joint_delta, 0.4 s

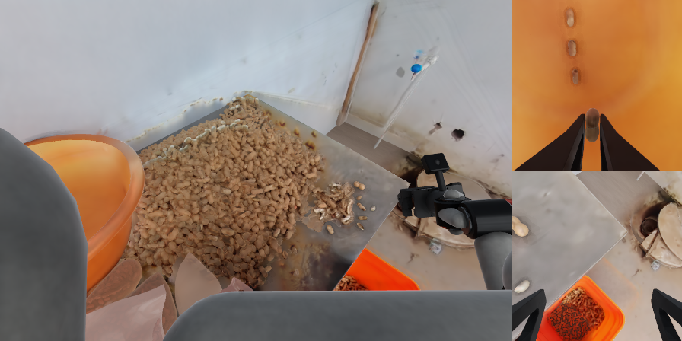R joints 27 31 24 -136 14 60 -12, 472 -367 88, 72 -12 -69, 1 -98 18, 89. L joints -65 94 -81 -88 19 16 -55, 311 552 189, 0 1 -100, -79 -62 -1, 12. Torso joints 661. Base. Camera 64 58 616, 69 0 -72, 0 -100 -1

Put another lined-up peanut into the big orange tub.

L648396525631531440609497 B500500500
